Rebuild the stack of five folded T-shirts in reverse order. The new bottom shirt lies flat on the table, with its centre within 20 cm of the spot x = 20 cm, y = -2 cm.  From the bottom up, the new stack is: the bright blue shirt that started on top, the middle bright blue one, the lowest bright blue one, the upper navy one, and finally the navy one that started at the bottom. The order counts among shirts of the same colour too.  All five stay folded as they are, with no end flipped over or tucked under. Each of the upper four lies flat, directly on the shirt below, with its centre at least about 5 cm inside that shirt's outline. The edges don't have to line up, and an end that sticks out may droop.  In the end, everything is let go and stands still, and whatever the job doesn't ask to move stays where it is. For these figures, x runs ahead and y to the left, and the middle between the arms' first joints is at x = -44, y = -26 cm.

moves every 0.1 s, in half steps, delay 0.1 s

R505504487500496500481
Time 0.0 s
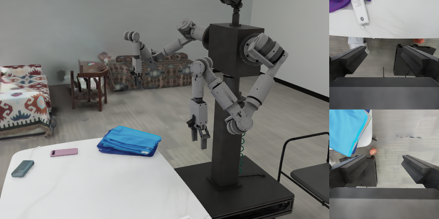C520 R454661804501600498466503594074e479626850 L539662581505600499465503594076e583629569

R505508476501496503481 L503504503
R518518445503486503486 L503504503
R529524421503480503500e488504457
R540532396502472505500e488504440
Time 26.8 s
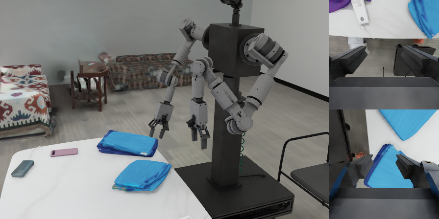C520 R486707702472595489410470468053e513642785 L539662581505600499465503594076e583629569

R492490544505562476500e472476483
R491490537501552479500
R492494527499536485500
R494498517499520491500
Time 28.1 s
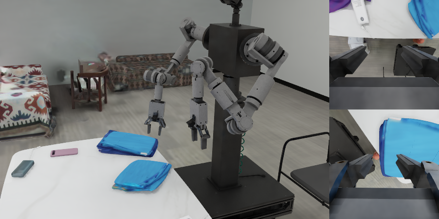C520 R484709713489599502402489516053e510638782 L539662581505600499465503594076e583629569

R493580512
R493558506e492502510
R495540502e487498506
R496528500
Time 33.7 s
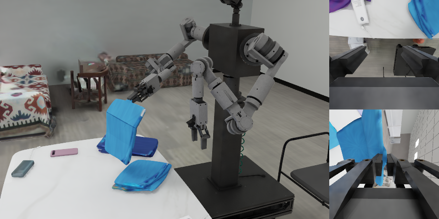C520 R458631645442528424484404477009e492628783 L539662581505600499465503594076e583629569

R538486369492462504492e498462452
R531488379495468502492e505458446
R536490385494470500492
R530506402494474500492
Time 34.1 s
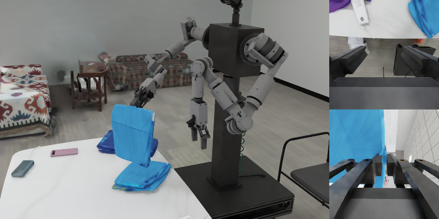C520 R464629619463523410492403478009e491620774 L539662581505600499465503594076e583629569

R524526417496478500492
R517568459496488499492
R510598495492498493492
R509610529493500502492
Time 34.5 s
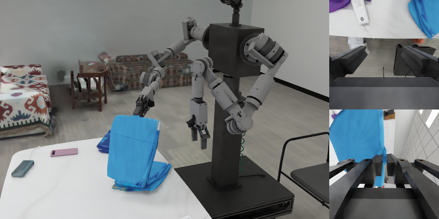C520 R468638606474519405496402481009e496616766 L539662581505600499465503594076e583629569

R514606548489498502492
R519600564489500502492
R520590573488500504492
R521578587489500500492
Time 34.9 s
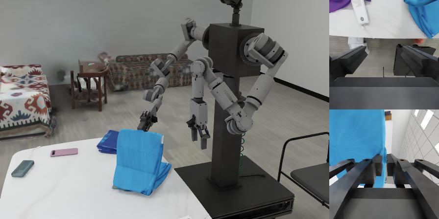C520 R472660616475512404498401489009e503629774 L539662581505600499465503594076e583629569

R523568594491500501492
R524564598491502501492
R523564600493500502492
R524570596
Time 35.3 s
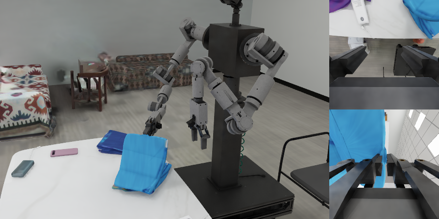C520 R477674635475504403499400496009e508643791 L539662581505600499465503594076e583629569

R521574593
R521576587503502499492
R520582584507502498492
R521584582507500498492
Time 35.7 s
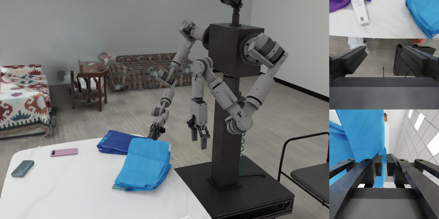C520 R482689654474505403498400495009e513650806 L539662581505600499465503594076e583629569

R519584582507500498492
R518586568522500493492
R515588559536500490492
R509578540549500488492
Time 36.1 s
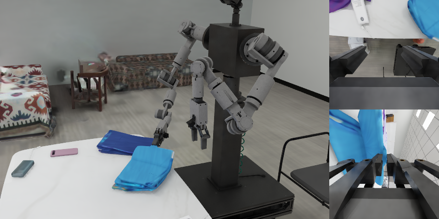C520 R486706669475517405495401484009e515653818 L539662581505600499465503594076e583629569

R502572522561500486492
R500554511554500486492
R499540504545500487492
R500526500531500490514e467482456
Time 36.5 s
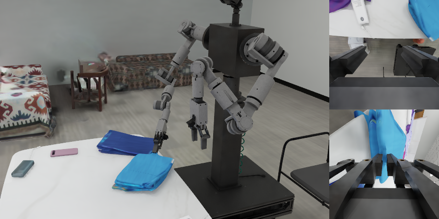C520 R486721675479555419486416447009e511652819 L539662581505600499465503594076e583629569

R500514496519500494514e473484464
R499506497509500499513
R501500498502500501505
hold
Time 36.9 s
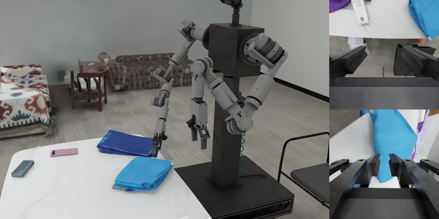C520 R486722674481564426484424438021e507649813 L539662581505600499465503594076e583629569

hold
hold
hold
hold
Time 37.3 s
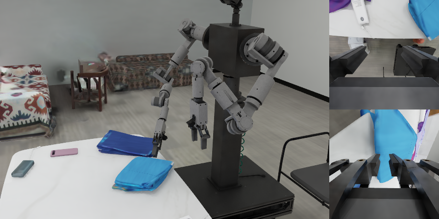C520 R486722674480564426484424437021e507649813 L539662581505600499465503594076e583629569

hold
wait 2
R501488509505502498500
R504478518511506498500
R508456537522520493511
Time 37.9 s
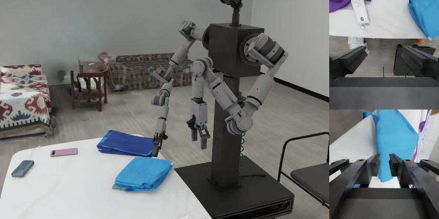C520 R486721675480567428483426435021e508649812 L539662581505600499465503594076e583629569

R512442555532532488511
R509446563533552485517
R504458565532568482512
R504470559529574479517
